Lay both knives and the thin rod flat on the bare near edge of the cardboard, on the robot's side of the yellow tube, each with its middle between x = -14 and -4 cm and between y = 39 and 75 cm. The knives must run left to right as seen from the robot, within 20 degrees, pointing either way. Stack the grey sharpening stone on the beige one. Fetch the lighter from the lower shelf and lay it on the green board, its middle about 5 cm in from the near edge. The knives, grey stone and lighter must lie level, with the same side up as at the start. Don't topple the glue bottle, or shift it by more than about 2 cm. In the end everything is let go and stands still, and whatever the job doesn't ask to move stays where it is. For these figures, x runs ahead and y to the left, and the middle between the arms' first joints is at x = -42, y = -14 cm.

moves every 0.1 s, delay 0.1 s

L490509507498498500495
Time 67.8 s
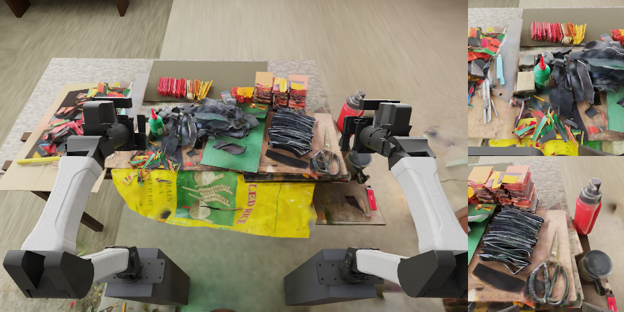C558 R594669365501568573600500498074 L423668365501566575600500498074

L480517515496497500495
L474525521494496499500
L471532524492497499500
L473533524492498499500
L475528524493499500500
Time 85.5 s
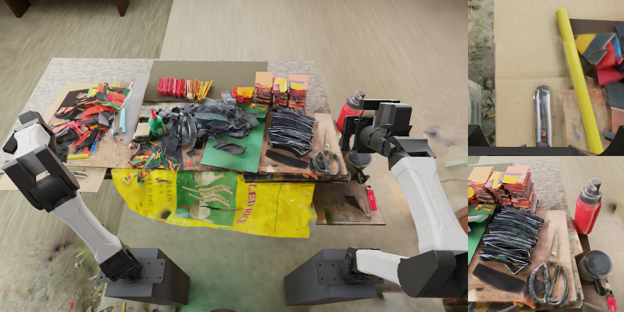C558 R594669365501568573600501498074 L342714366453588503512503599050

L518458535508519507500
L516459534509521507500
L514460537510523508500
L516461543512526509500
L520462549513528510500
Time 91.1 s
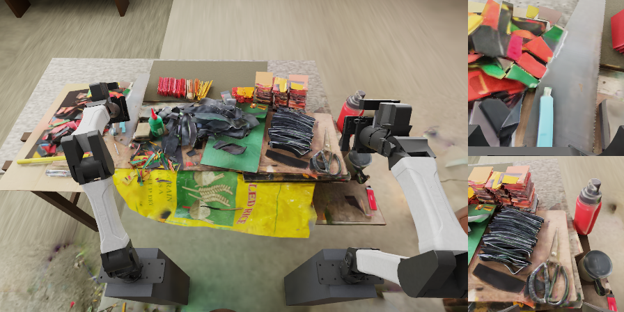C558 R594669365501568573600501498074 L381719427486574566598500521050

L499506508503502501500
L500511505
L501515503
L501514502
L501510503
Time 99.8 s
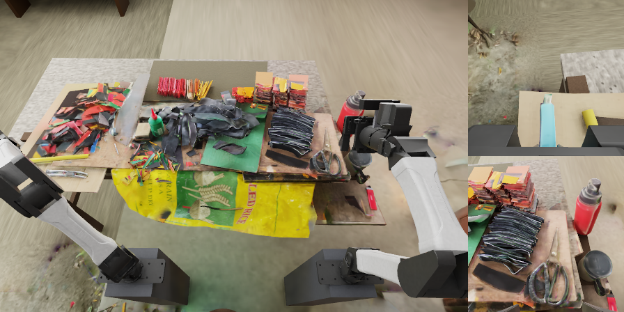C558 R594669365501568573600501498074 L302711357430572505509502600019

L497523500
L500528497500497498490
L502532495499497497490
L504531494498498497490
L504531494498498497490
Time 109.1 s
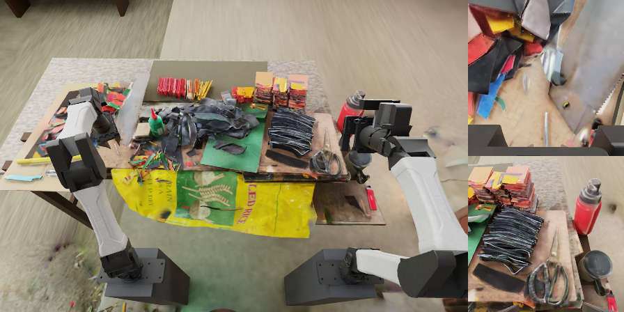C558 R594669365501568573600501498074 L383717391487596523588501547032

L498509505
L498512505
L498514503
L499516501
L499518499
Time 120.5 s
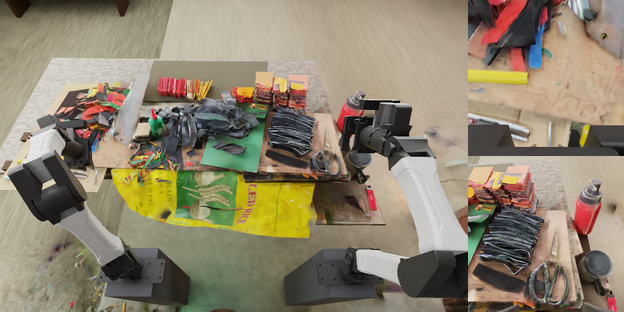C558 R594668365501568573600501498074 L369712365494594534599501516025

L526474538508498501500
L523479537507497500500
L520483541509496501500
L519488543509495501500
L518493542509495501500
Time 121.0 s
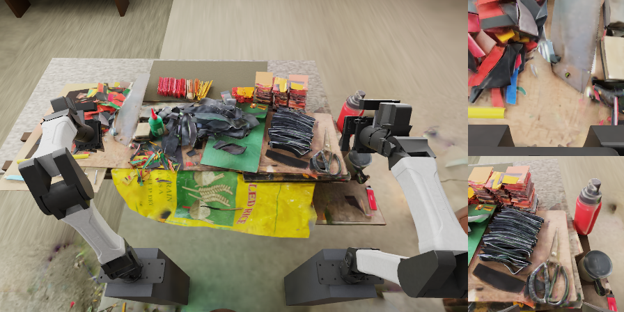C558 R594668365501568573600501498074 L378705380494590544599500513025

L517493546510495501500
L516491549511495502500
L515490549512495503500
L516490550512495503500
L517491550512495502500
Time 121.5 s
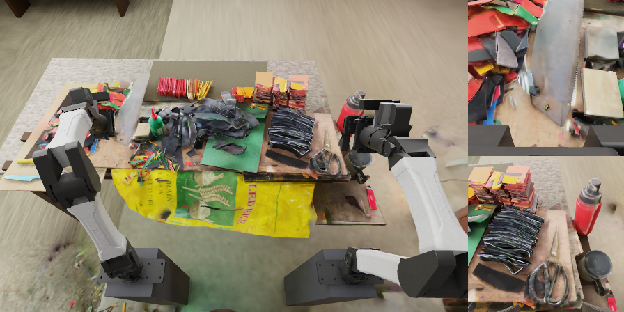C558 R594668365501568573600501498074 L385705393494586550599499513025

L516492549512495502500
L516493549512495502500
L517494549512495502500
L517493549512495502500
L518494549512495502525
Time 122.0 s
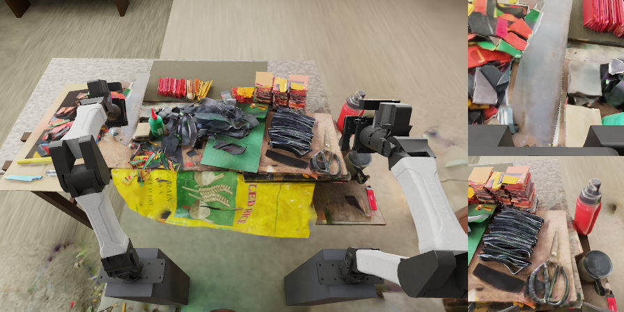C558 R594668365501568573600501498074 L392706411491580560599500514025

L518495548512495501525
L516495545511495501513
L512494534509496501500
L510494529508496501523
L509494526508496501523
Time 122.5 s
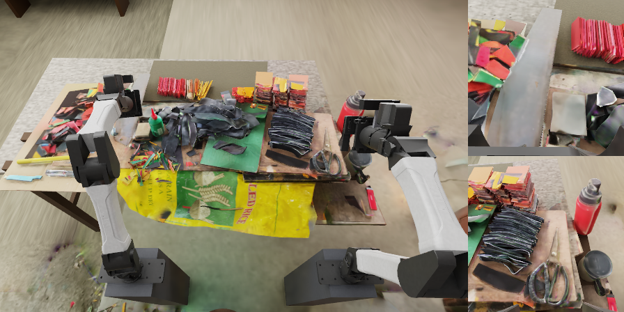C558 R594668365501568573600501498074 L398708426490574567599501514055

L509494526508496501512
L509495524507496500500
L509495521506496500500
L508494519505497500500
L507494516505497500500
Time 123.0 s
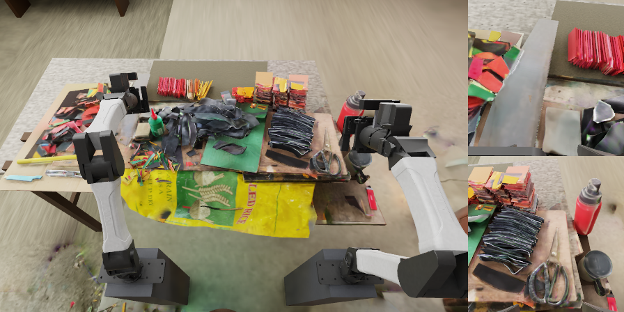C558 R594668365501568573600501498074 L400709432488570570599501515073

L507494516505497500500
L508495515505497500500
L508495515504497500500
L507495512504497499500
L506494509503497499500
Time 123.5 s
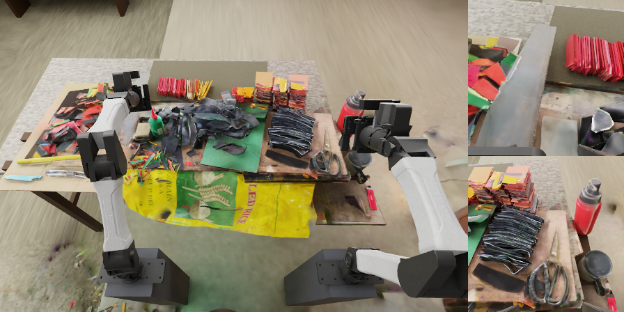C558 R594668365501568573600501498074 L401710436488568572599501516073

L505494506503497499500
L505494506503497500500
L505494506503497500500
L504495506502498500500
L503495505
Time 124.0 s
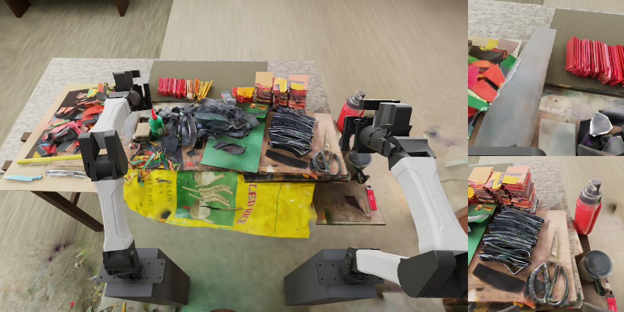C558 R594668365501568573600501498074 L402709437487567573599501517073

L500497503
L499501499
L499503498
L499503498
L499503498
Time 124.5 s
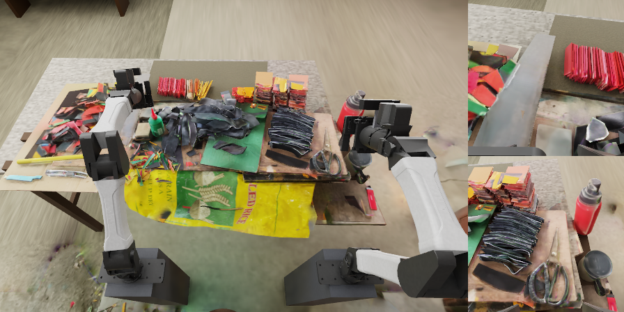C558 R594668365501568573600501498074 L403708438486566574598501518073

L499503498
L499503498
L499503498
L499503498
L500503498
L504511506499500500500
L506518512
L507521516500499500500
L509515511
L508508506
L506501504
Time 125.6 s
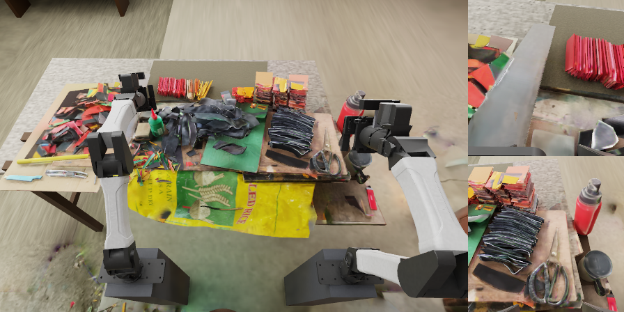C558 R594668365501568573600501498074 L404717441486568572598501518073

L503499504
L501502504
L502505503
L502509501
L502511501
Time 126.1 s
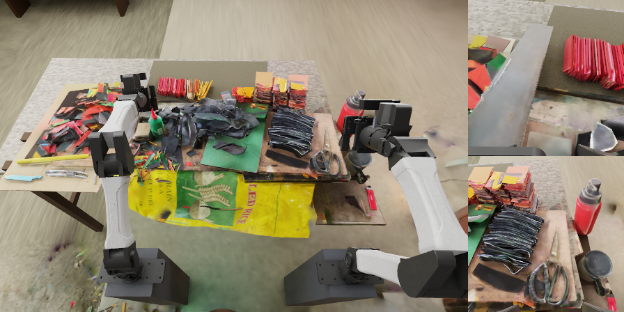C558 R594668365501568573600501498074 L404717442486567573598501519073

L502512501
L502510501
L502509500
L502507499
L502506499
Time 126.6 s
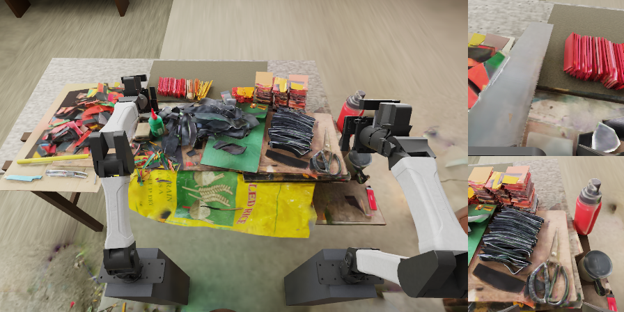C558 R594668365501568573600501498074 L404719443485566574598501519073

L502506499
L502505500
L502503500
L502501501
L502501500
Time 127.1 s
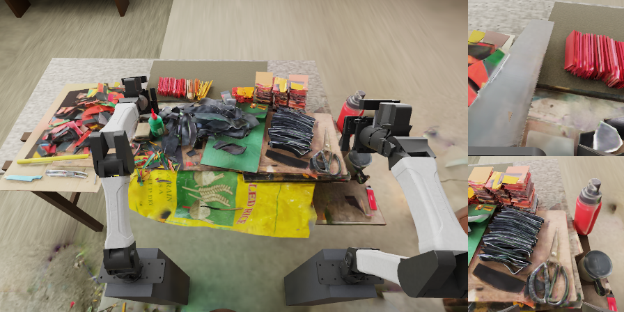C558 R594668365501568573600501498074 L404721442485566573598501519073

hold
hold
L500498500
L500498501
L500498501
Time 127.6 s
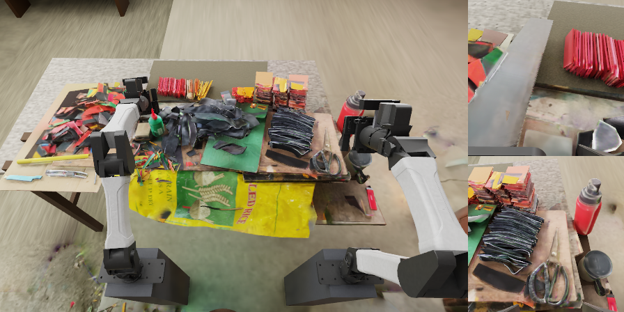C558 R594668365501568573600501498074 L405721442485566573598501519073

L499497501
L499497501
L500497501
L500498501500500500460
L500498501500500500460
L500497501500500499460
L501498500500500499460
L501498500500500499460
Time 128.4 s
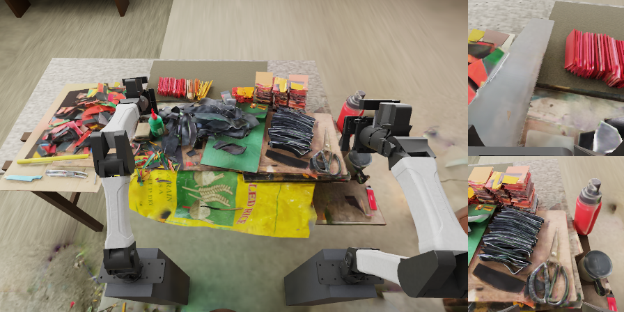C558 R594668365501568573600501498074 L404721442485566573598501520055

L501498500500500499460
L500490505502501500490
L500482509504501500490
L500469515508501500490
L499456520512501500490
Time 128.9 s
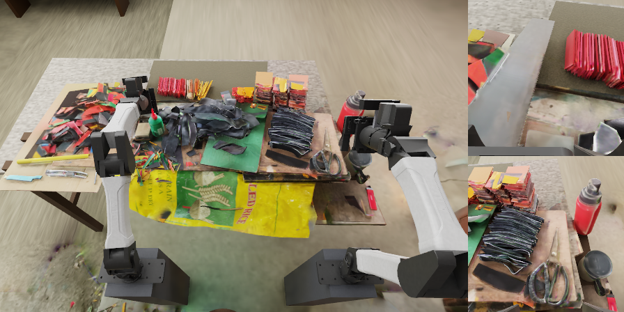C558 R594668365501568573600501498074 L404721443485566573598501520055

L499446523515500501490
L498441523516500501490
L499455517512500501490
L500468511509501500490
L500480506506501500490
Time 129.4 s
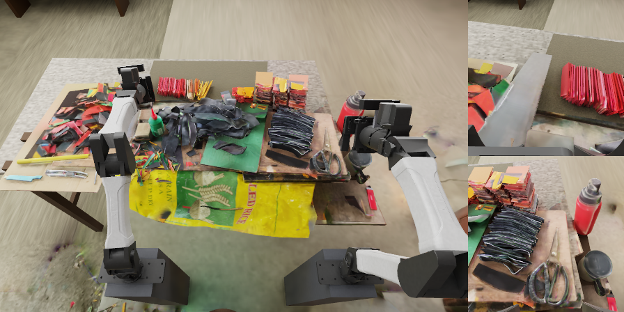C558 R594668365501568573600501498074 L404708449484557580598500520055

L500486504504501500490
L500486504504500500490
L500486504504500500490
L500486504504500500490
L500487504504500500490
L500487504504500500490
L500487504504500500490
L500488504504500500490
L500488503504500500490
L500489502503500500490
L500491501
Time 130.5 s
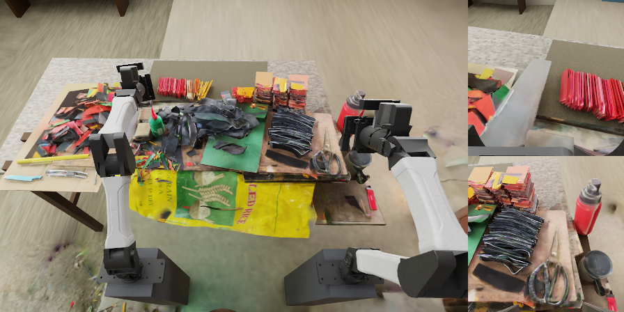C558 R594668365501568573600501498074 L404706451484555582598499520055

L500493499
L500493499
L500494499
L500494499
L500495499
L500497499
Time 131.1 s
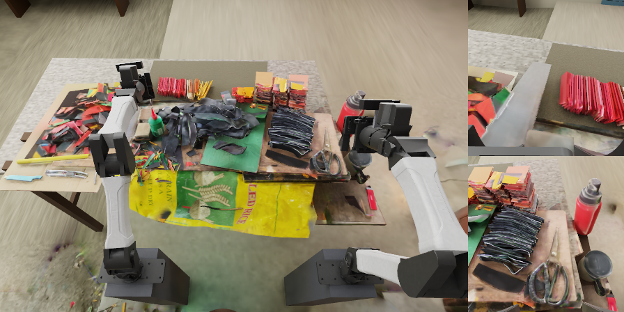C558 R594668365501568573600501498074 L404704451484553583598499520055

hold
L500504499
L500505499
L500505499
L500505499
L500505499
L500505499
L500505499
L494504485496504501490
L489502471493508501490
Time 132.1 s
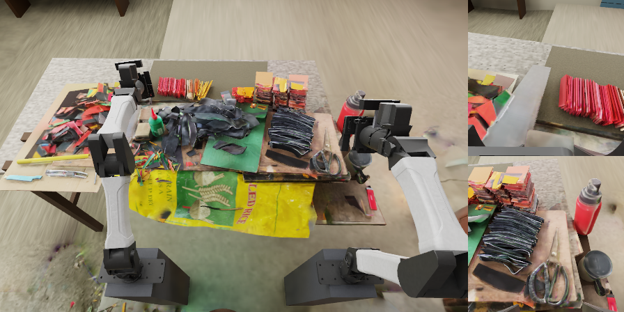C558 R594668365501568573600501498074 L404703451484553583598498520055

L490500471493508501490
L486489471496510502490
L484484468496511503490
L489488471496510503490
L494492469497510503490
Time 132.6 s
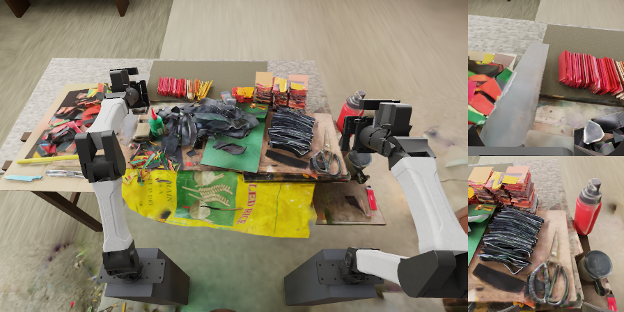C558 R594668365501568573600501498074 L402704438493562578599498511055

L499500463496509503490
L501505467496508502490
L501504472497507502490
L499501478500506503490
L499500476500506503490
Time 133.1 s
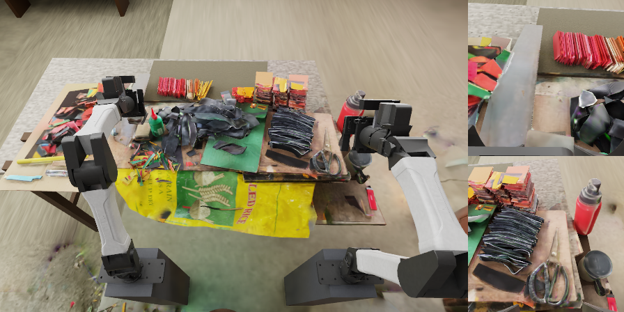C558 R594668365501568573600501498074 L403705424499567574600498504055

L498497484501505503490
L498501495503504503490
L498505502504503503490
L498511502503502503490
L498512502501502502490
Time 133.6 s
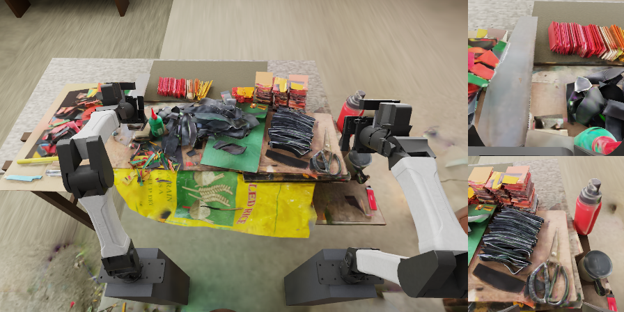C558 R594668365501568573600501498074 L404706418501568574600498500055

L498508503502502502490
L499508504502502502490
L499512503501502502490
L500515501
L500516501
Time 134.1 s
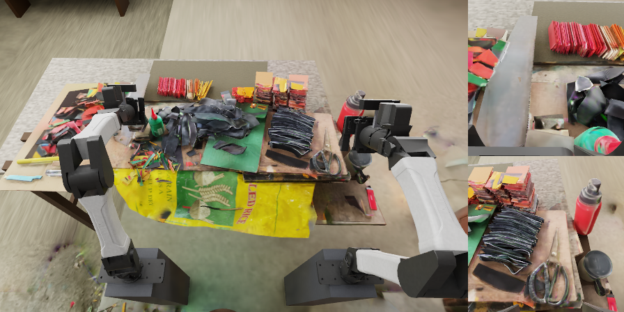C558 R594668365501568573600501498074 L404708418501566575600498500055

L500515501
L499514501
L498513501
L498513501
L499513500
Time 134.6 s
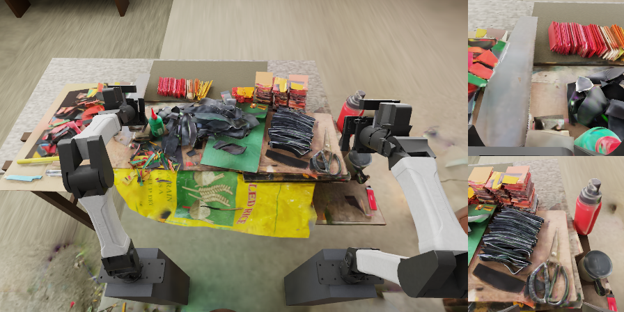C558 R594668365501568573600501498074 L404708419501566575600499500055

L499513500
L499513499
L499513499
L500512499
L500509498
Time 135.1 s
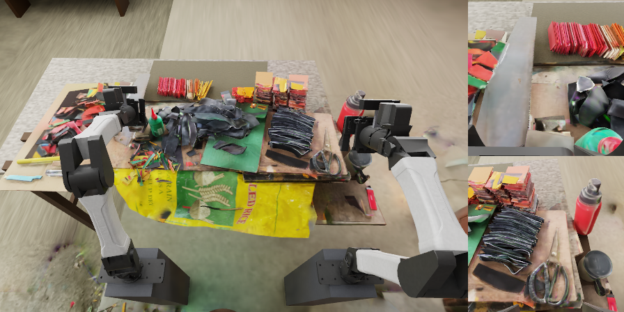C558 R594668365501568573600501498074 L403710419501565576600500499055

L500504499
hold
hold
hold
L501499500500500500514
L500499500500500500509
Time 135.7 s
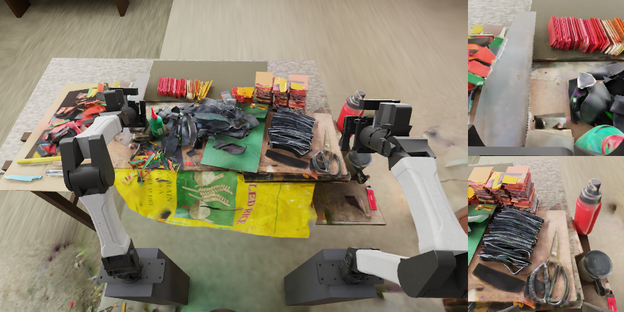C558 R594668365501568573600501498074 L403712419501566575600500499055

L500499500500500500509
hold
L500501498
L500501498
L500501498
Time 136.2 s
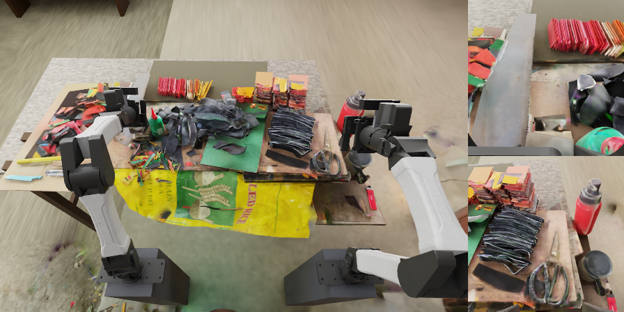C558 R594668365501568573600501498074 L403711419501566575600500499063

L501501498
L500496498
L499491498
L497482498
L495473498
L491461500
L486452500
L479446486501499500505
L476444471500499500505
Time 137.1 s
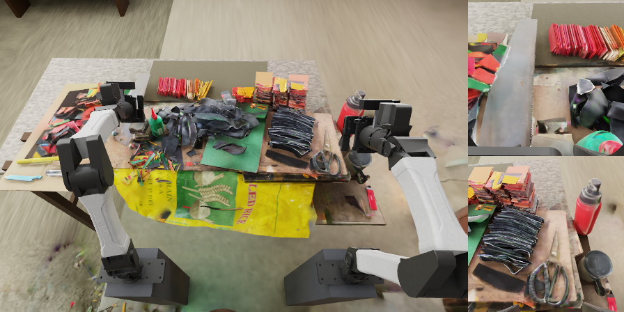C558 R594668365501568573600501498074 L401705420501566575600500498064

L479444454500500500509
L485445445500501500505
L494450443
L501457446497502500500
L504475462496501499500
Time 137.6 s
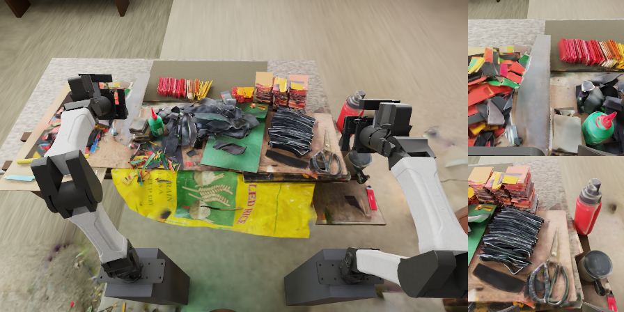C558 R594668365501568573600501498074 L393683406499563577600501500074

L505492474495501499500
L503505483494501498500
L502510486494500498500
L501508488495500499500
L500506489496500499500
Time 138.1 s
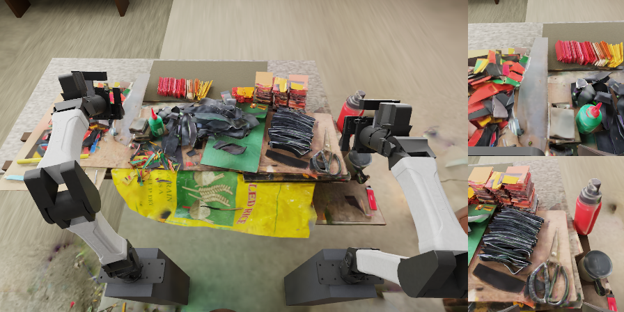C558 R594668365501568573600501498074 L394677401500563577600501498074

L500504491497500499500
L500500494
L500497497
L500495499
L500494500
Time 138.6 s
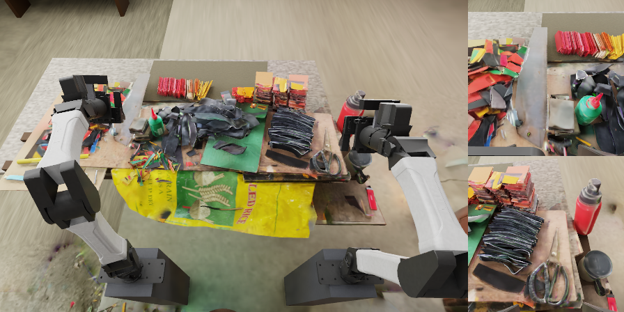C558 R594668365501568573600501498074 L394680398501567574600500498074

L500495500
L500497501
hold
hold
hold
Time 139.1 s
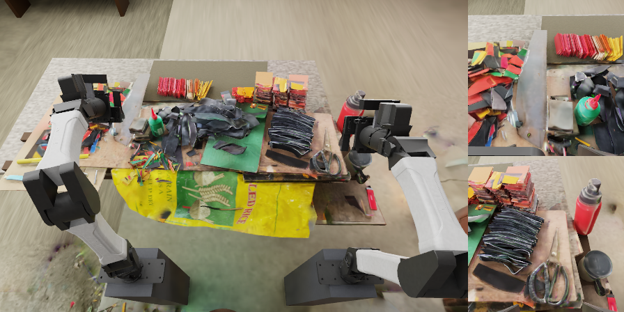C558 R594668365501568573600501498074 L395679398501566575600500498074

R511510497
R522519493
R531527490
R533527490502500499500
R530523493504498499500
R528520496506497499500
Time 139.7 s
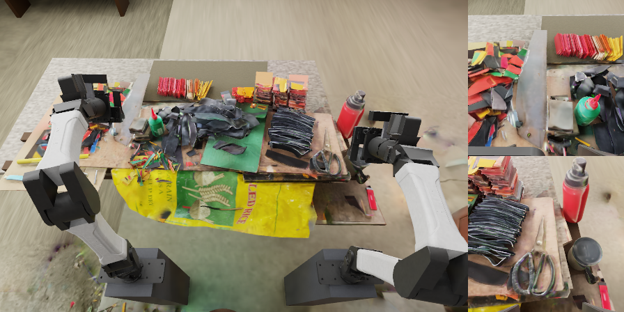C558 R603678361504571570600501493074 L395679398501566575600500498074

R529519497506496498500
R530520498506496498500
R530520498506495498500
R530521498506495498500
R531523498505495498500
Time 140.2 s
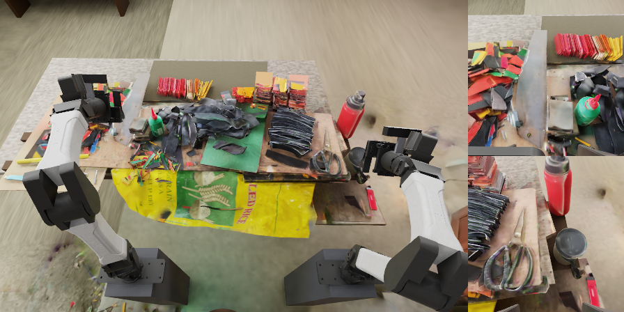C558 R618689356505570571600503491074 L395679398501566575600500498074

R530526498504495498500
R530530498503496498500
R529532498503496498500
R529532498504496498500
R529533500504496498500
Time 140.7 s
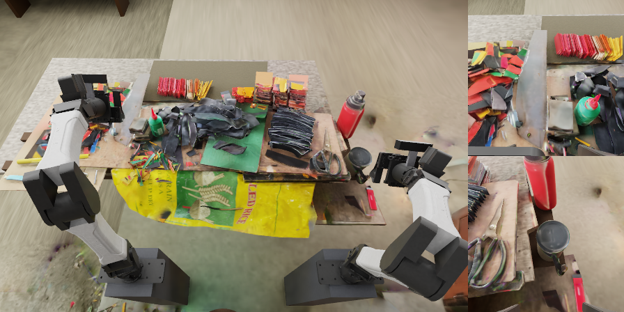C558 R630700353505569572599503490074 L395679398501566575600500498074

R528534501504496497500
R527535503504496497500
R525536504504497496500
R524537504504497496500
R524537505505498496500
